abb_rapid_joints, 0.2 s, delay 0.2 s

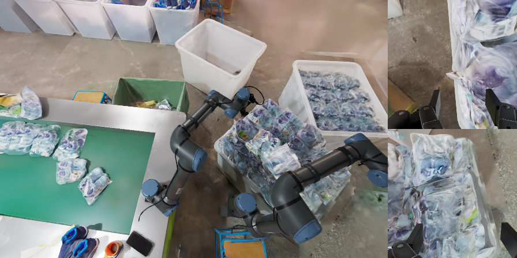R joints -148 -96 -69 -90 91 -4, 202 -873 490, 15 -21 -97, -82 -58 0, 88. L joints -122 -129 -53 -73 90 13, 629 -243 291, 22 -14 -96, -71 -70 -6, 55. Camera -172 -1 1428, 47 7 -88, 14 -99 0
T_ROB_R: MoveAbsJ [-148.2,-96.1,-69.4,-89.7,91.0,-3.8], vmax, fine, tool0;
T_ROB_R: g_MoveTo 87.6;
T_ROB_L: MoveAbsJ [-121.9,-128.6,-53.1,-72.8,90.3,13.1], vmax, fine, tool0;
T_ROB_L: g_MoveTo 55.1;

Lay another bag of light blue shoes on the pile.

T_ROB_L: MoveAbsJ [-107.5,-126.2,-57.1,-74.6,89.4,26.5], vmax, fine, tool0;
T_ROB_L: g_MoveTo 55.5;
